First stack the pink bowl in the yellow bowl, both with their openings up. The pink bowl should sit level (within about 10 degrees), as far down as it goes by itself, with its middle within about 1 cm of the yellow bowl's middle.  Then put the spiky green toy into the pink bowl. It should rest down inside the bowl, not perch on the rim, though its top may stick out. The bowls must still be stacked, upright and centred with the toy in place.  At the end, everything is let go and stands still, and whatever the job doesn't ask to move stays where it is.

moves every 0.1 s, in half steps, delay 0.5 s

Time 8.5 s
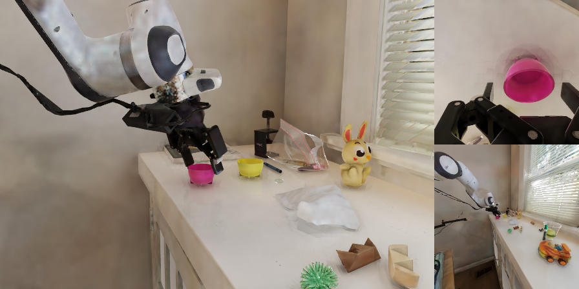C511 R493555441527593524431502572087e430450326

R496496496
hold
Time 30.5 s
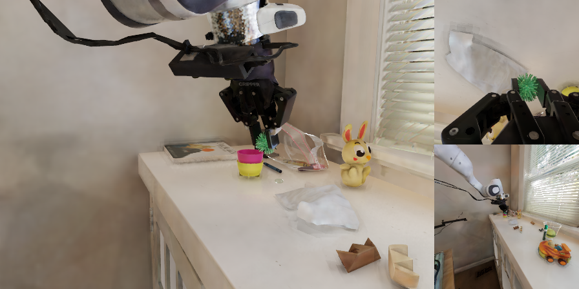C511 R519531403524594526429499570029e424437304

R510514592
R510514596
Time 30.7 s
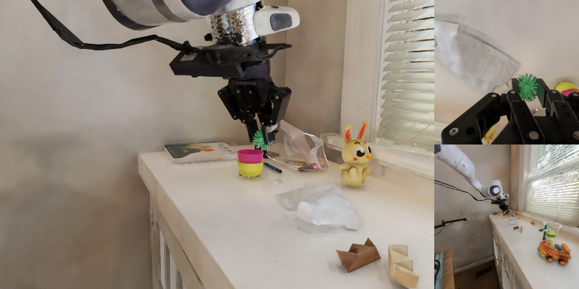C511 R518531409523594526429499570029e427439307

R511512604
R510514590
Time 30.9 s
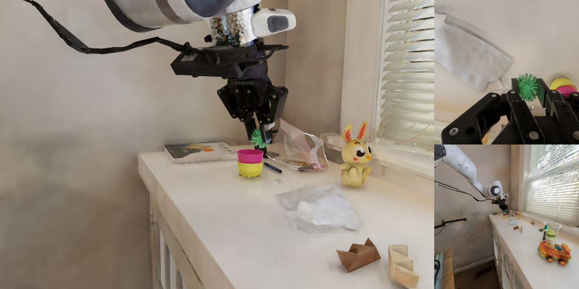C511 R518531415523594525429499570029e429441310

R512516593
R512518595
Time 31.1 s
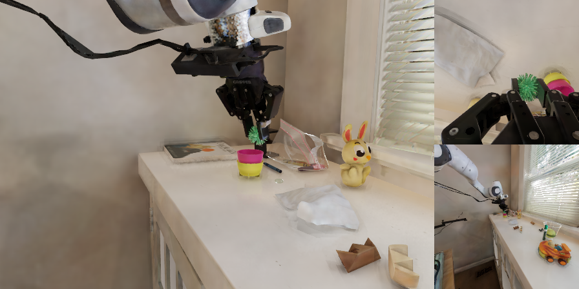C511 R518531422523594526428499570029e431443313

R512518601
R513518579
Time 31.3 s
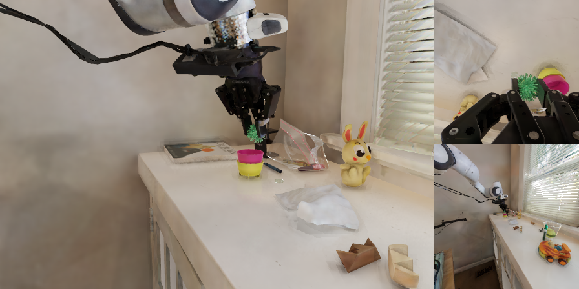C511 R517531427523594525428499570029e432446317

R516532567
R519542553500504496490
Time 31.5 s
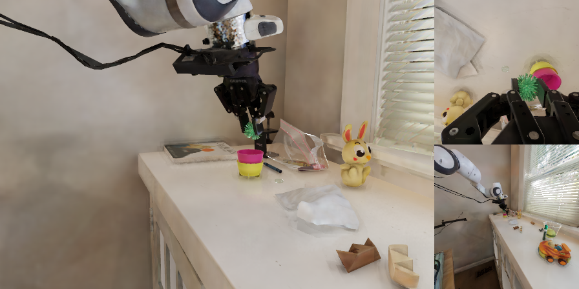C511 R517531434523594525428499570029e434449321

R519546547500504496490
R516542539500504496490
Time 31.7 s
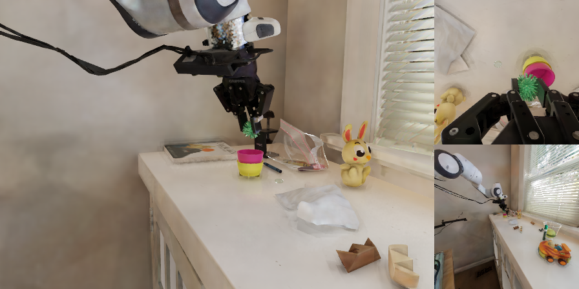C511 R516531440523594525428499570029e436452324

R516540529500506494490
R515536521500506494490
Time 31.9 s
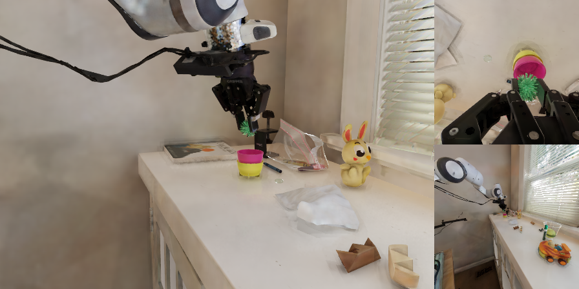C511 R516532445522594525428498569029e437455328

R515534515500506494490
R515532513500504494490
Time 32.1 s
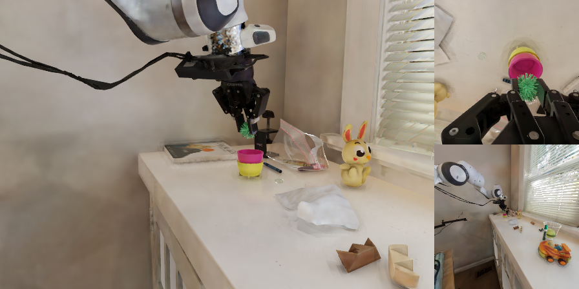C511 R516534449522594526428498569029e438458330

R515528513500504494490
R515528513502504494490
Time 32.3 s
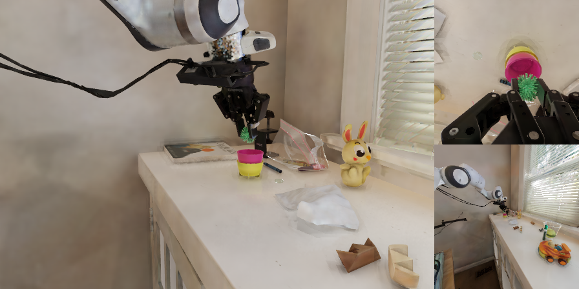C511 R516537451522594526428498569029e439460332

R515528513502504494490
R513526513502504494490
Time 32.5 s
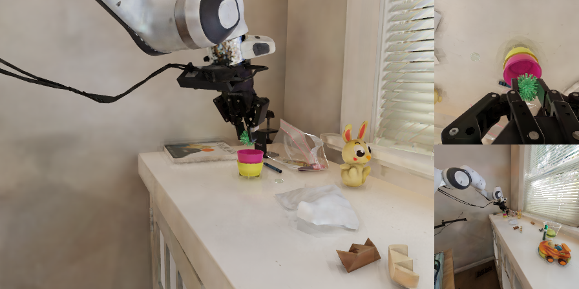C511 R516539451522594525428498569029e440462333

R513522513502504494490
R513518513502504494490
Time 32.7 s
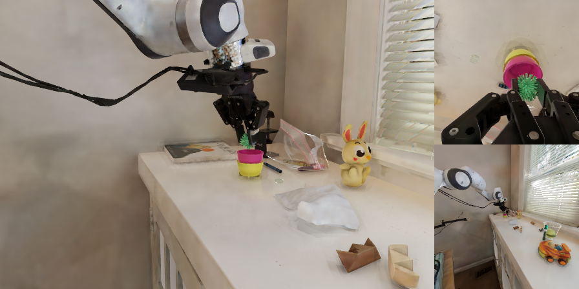C511 R516540451521595525428498569029e440462334

R513514511501504492490
R513512511501504492490
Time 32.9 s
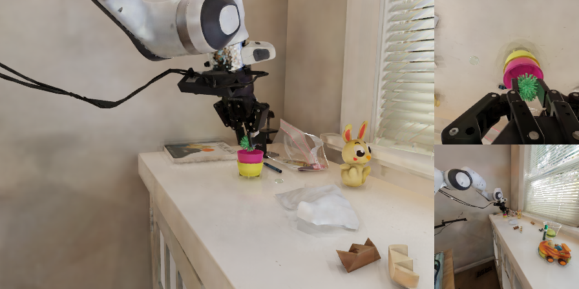C511 R516541452521595524428498569029e440463334

R513512511502504494490
R513512511502504494490
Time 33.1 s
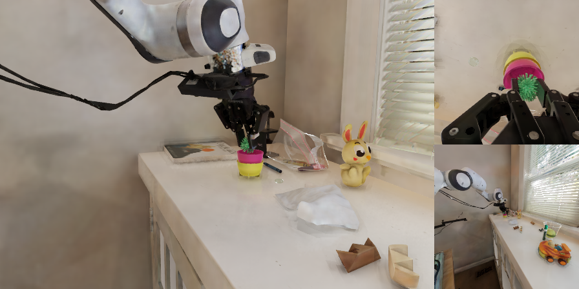C511 R516542452521595524428498569029e440463334

R511512509502504494490
R508510507
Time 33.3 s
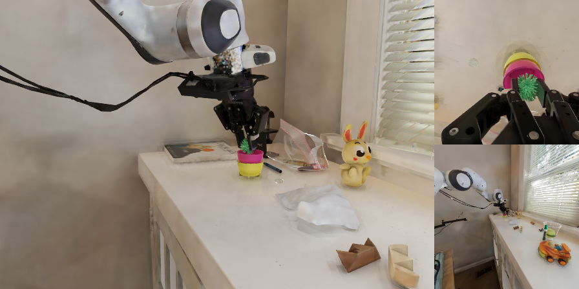C511 R516543452521595524428498569029e440463334

R504504506
hold
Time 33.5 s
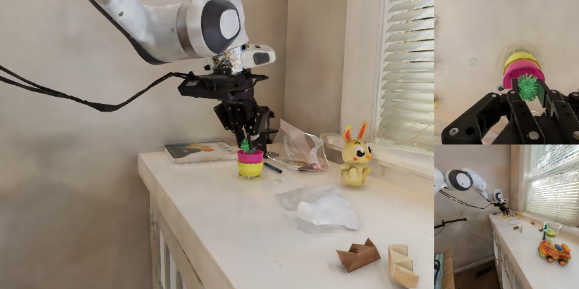C511 R516543452522595524428499569029e440464334

R502496500
hold
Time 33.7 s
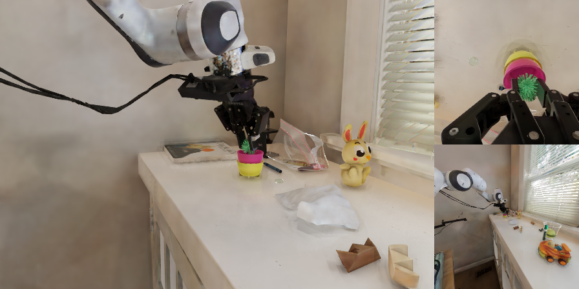C511 R517543452523594524429499570029e440464335

hold
hold
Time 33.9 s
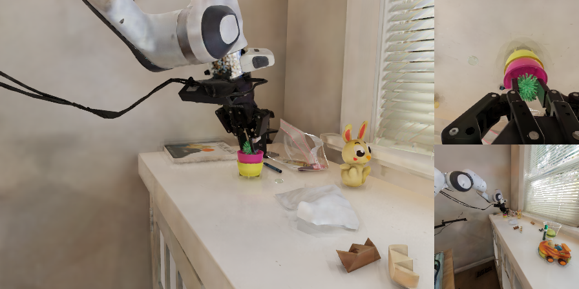C511 R518545453525594524429500571029e440465335

hold
hold
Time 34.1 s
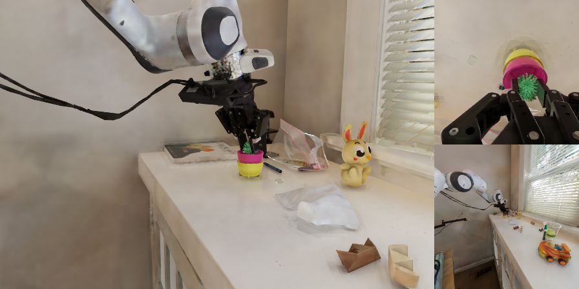C511 R518545453525594525429500571029e440465336

hold
hold
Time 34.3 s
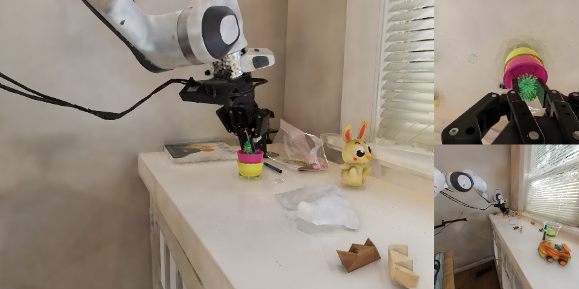C511 R518544453525594525430500571029e440465336

hold
R498500498500500502524
R498500498500500502524
R498500498500500502525
R498500498500500502517
R498500498500500502508
hold
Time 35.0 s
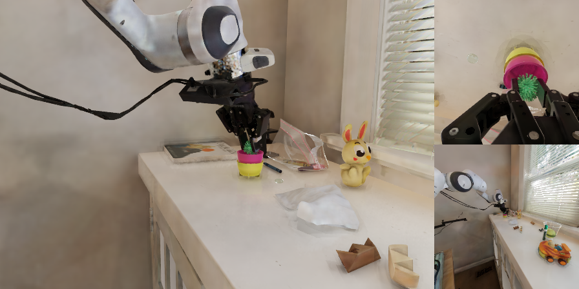C511 R518544453525594525430500571029e440465336

hold
hold
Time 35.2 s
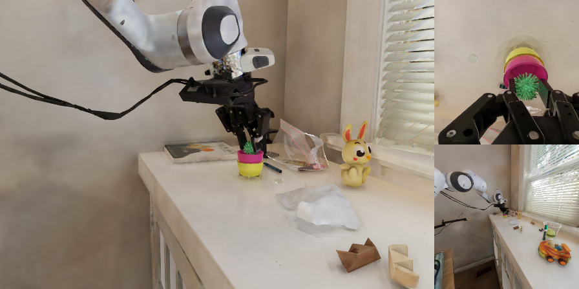C511 R518544453525594525430500571040e440465336

hold
hold
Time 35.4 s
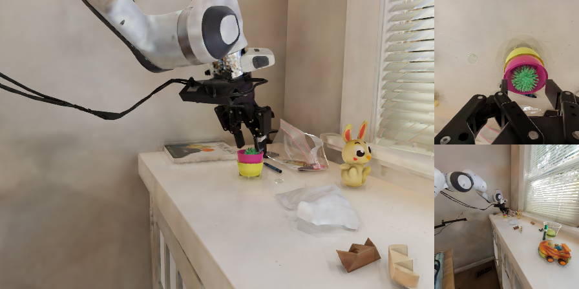C511 R518544453525594525430500571053e440465336

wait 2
R492480495500498502520
R485460489500498502520
R479428481500498500532
R470402472500498500522
R468400468500498500513
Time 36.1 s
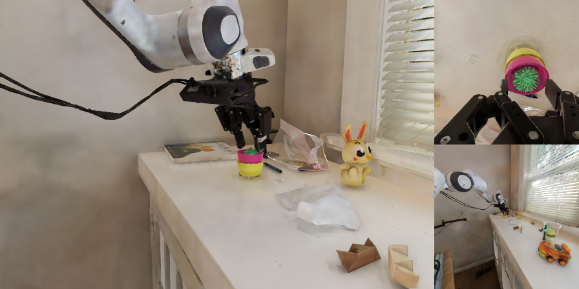C511 R518544453525594524430500571053e441465336

R466408464498498500505
R474442470
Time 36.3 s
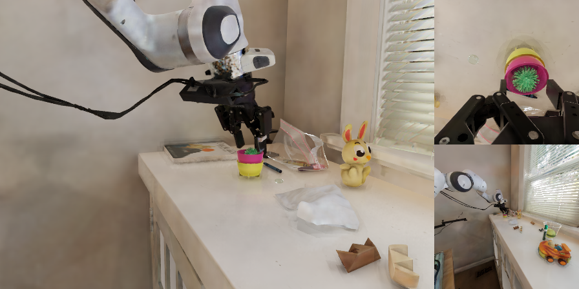C511 R518544453525594524430500571060e440465335

R481474477
R487496485
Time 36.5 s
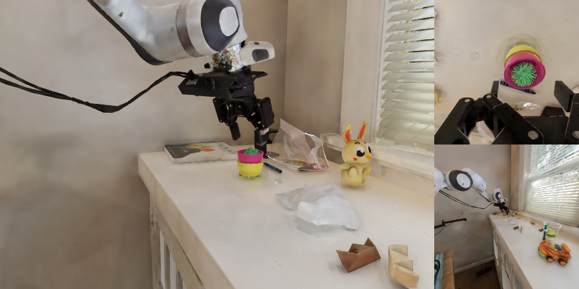C511 R517539453525594525430500571078e440463334

R491508491
R494506492
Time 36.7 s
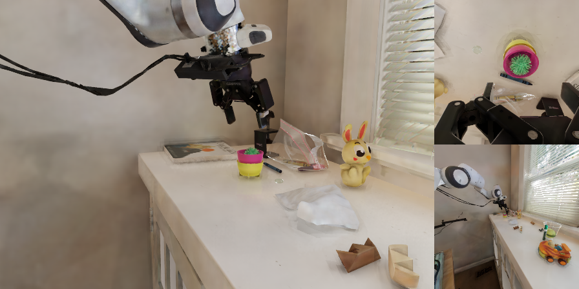C511 R516531451525593525430500572087e438459332

R496502494
R498498496
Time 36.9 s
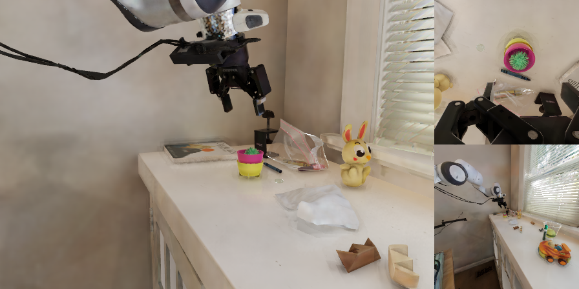C511 R514525450525594525430500572087e436457330

R498496498
R500496498
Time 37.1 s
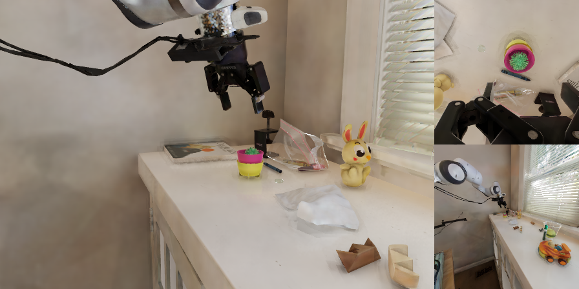C511 R514525449525594524430500572087e436456330

hold
hold
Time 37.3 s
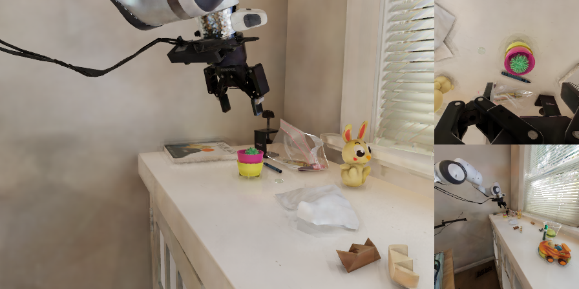C511 R513526449525594524430500572087e436456330

hold
R500502504
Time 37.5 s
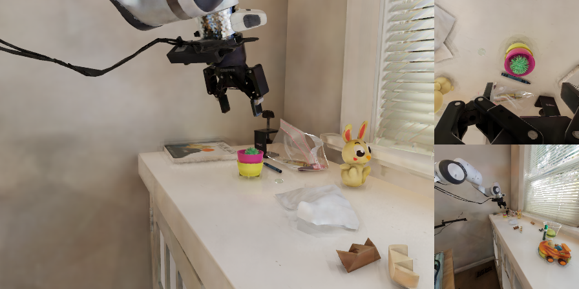C511 R513526448525594524430500571087e435455329

hold
hold
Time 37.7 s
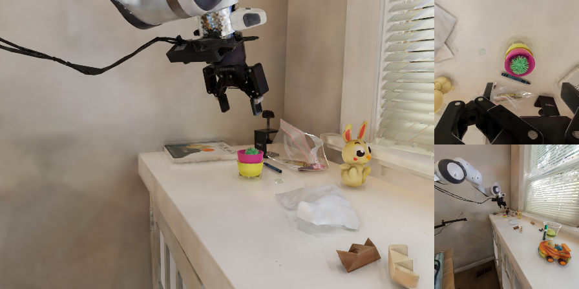C511 R513526448525594524430500571087e435455329

hold
hold
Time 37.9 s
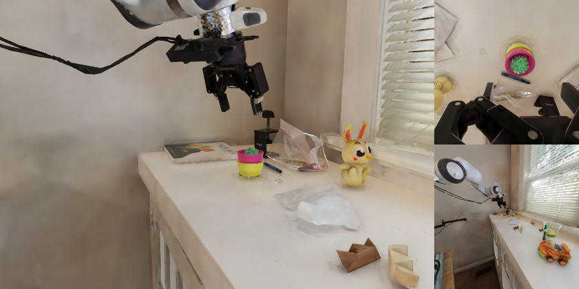C511 R513525448525594524429500571087e435455329

hold
hold
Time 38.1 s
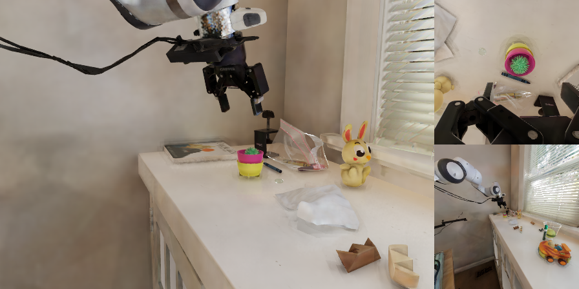C511 R513526448525594524429500571087e435455329

hold
hold
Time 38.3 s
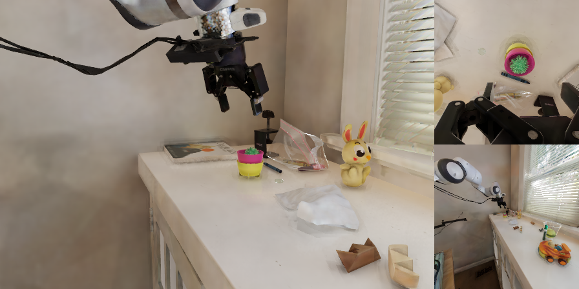C511 R513526448525594524429500571087e435455329

hold
hold
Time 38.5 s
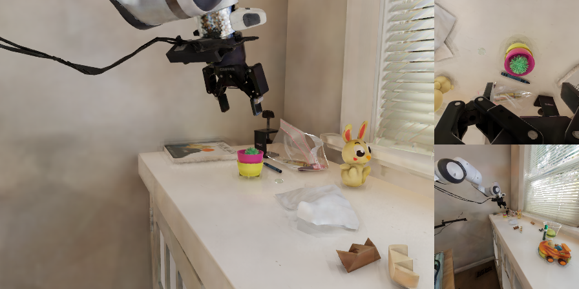C511 R513526448525594524429500571087e435455329

hold
hold
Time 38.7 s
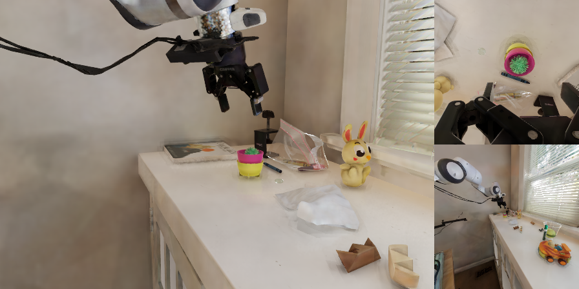C511 R513526448525594524429500571087e435455329

hold
hold
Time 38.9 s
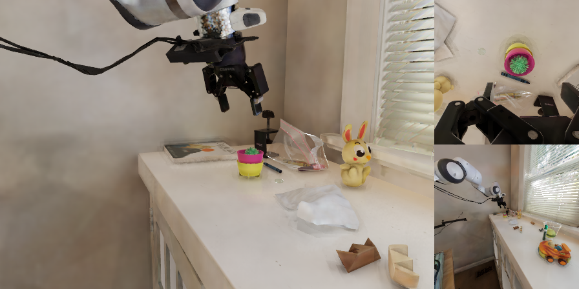C511 R513526448525594524429500571087e435455329

done
